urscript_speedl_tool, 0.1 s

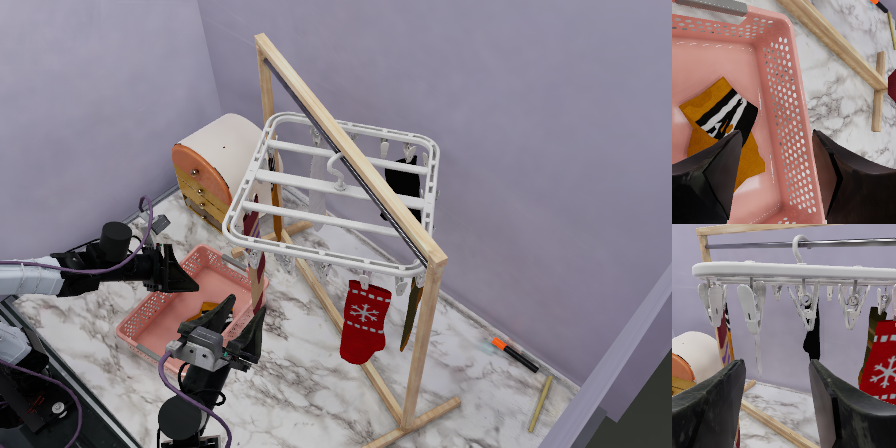R -138 896 592, 36 -42 83, 92 0 -40, 49. L -312 1218 865, 84 42 34, 54 -65 -53, 56. Camera 1371, 0 76 65, 100 0 0

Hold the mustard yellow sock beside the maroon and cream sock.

speedl(in_tool([0.012, 0.011, -0.009, -0.01, -0.01, -0.02]), a=5) # right
rq_move(113) # right
speedl(in_tool([0.042, 0.032, 0.034, -0.16, 0.40, 0.55]), a=5) # left
rq_move(80) # left
